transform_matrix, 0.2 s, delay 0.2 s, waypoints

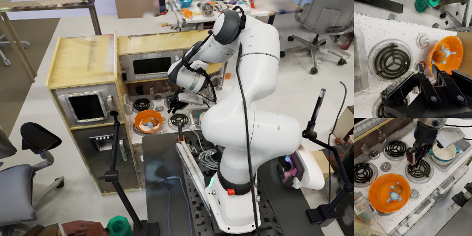R 551 167 173, -9 45 -89, -15 88 46, 25. Camera -404 236 1169, 67 -7 -74, -10 -99 0
matrix: -0.985 -0.146 -0.089 0.551 -0.171 0.877 0.449 0.167 0.013 0.458 -0.889 0.173; gripper: 0.025

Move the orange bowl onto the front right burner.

matrix: -0.986 -0.150 -0.071 0.565 -0.166 0.855 0.491 0.186 -0.013 0.496 -0.868 0.169; gripper: 0.026
